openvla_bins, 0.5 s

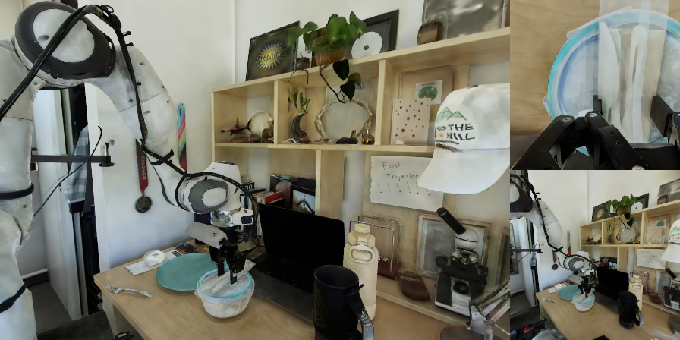R -84 320 741, 0 99 13, -75 -8 65, 51. Camera 504, 0 -99 -12

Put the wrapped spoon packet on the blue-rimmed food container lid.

128 129 128 127 128 129 203
